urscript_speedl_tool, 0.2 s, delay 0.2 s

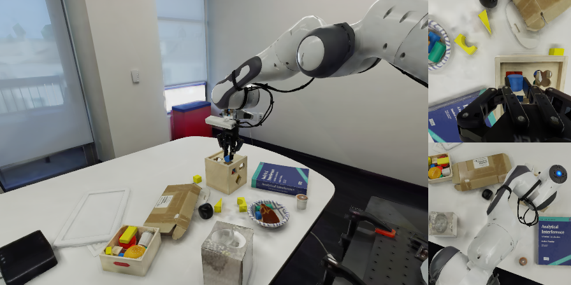R 50 434 939, -9 99 -11, -73 1 68, 28. Camera 597, -1 36 93, 100 3 0

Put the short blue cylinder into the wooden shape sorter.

speedl(in_tool([-0.004, 0.000, 0.012, 0.00, 0.00, 0.00]), a=5)
rq_move(255)
